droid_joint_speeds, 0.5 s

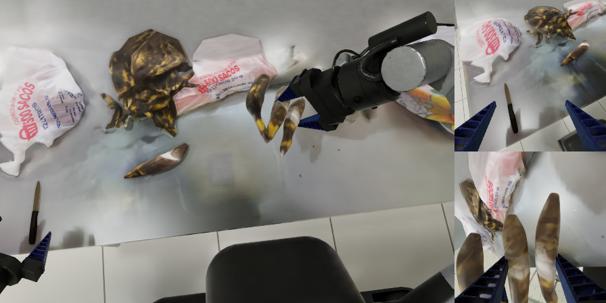R joints 63 -138 -72 -97 -148 53 -30, 413 -138 153, 15 56 -81, -64 -57 -52, 63. L joints 66 50 69 -131 124 53 136, 239 411 151, 73 -31 -61, -40 -92 0, 103. Camera 142 23 934, 25 -3 -97, -12 -99 0

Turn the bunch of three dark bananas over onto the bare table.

[0.13, 0.02, -0.07, -0.10, -0.21, -0.17, -0.01, 0.49, 0.00, 0.00, 0.00, 0.00, 0.00, 0.00, 0.00, 0.00]
